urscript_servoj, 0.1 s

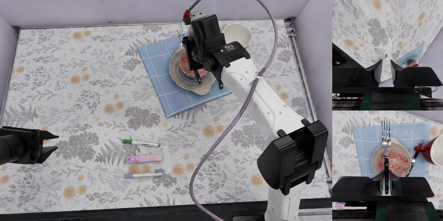R joints 21 128 114 -36 3 4, 530 -107 113, 62 17 -76, 27 -96 0, 14. L joints 8 72 68 -67 3 -74, 260 299 173, 33 0 -94, 93 -15 33, 26. Camera 146 1 746, 32 -2 -95, -4 -100 0
servoj([0.3608, 2.2383, 1.9944, -0.6327, 0.0538, 0.0775]) # right
rq_move(217) # right
servoj([0.1356, 1.2647, 1.1802, -1.1609, 0.0462, -1.2885]) # left
rq_move(184) # left

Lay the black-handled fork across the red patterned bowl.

servoj([0.3541, 2.2645, 1.9552, -0.5904, 0.0474, 0.0721]) # right
rq_move(255) # right
rq_move(182) # left
